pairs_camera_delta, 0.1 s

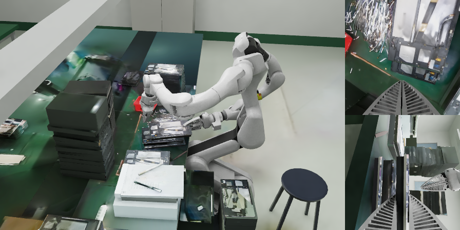R 83 73 2060, -94 26 -22, -8 -80 -59, 21. L -164 35 1976, -18 64 75, 29 76 -58, 0. Camera 1294, 0 -83 -56

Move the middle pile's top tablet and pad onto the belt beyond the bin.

R: position x=+2 y=-21 z=-14 rotation rx=-0.3 ry=-0.1 rz=+0.1 grip=-21 | L: position x=-1 y=-13 z=-9 rotation rx=+0.0 ry=+0.0 rz=+0.1
